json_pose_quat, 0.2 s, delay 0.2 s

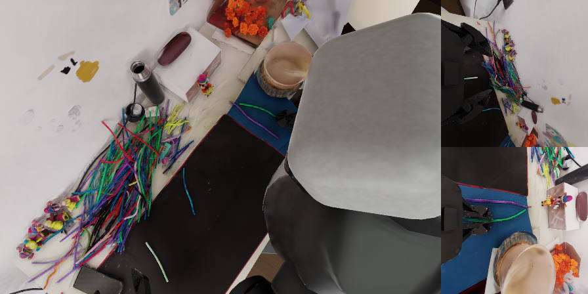R 154 -237 14, 57 -5 -82, -9 -100 0, 5. L 272 446 233, 76 -29 -58, -38 -92 -3, 92. Camera 175 117 863, 11 -15 -98, -82 -57 0
{"right": {"position": [0.154, -0.237, 0.014], "rotation": [0.014, 0.953, -0.043, 0.299], "gripper": 0.005}, "left": {"position": [0.272, 0.446, 0.233], "rotation": [0.076, 0.870, -0.180, 0.453], "gripper": 0.092}}

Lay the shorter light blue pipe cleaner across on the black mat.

{"right": {"position": [0.162, -0.222, 0.075], "rotation": [0.015, 0.953, -0.043, 0.298], "gripper": 0.000}}
